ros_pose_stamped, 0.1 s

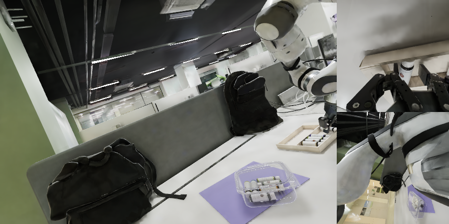R 427 -390 19, 39 -15 -91, 36 93 0, 40. Camera 48 597 431, 89 -46 -5, -44 -81 -37
pose: {position: {x: 0.4268, y: -0.3899, z: 0.0186}, orientation: {x: 0.180, y: 0.960, z: -0.038, w: 0.211}}
gripper: {position: 0.0398}

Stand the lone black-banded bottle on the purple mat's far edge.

pose: {position: {x: 0.4266, y: -0.3888, z: 0.0202}, orientation: {x: 0.181, y: 0.960, z: -0.038, w: 0.211}}
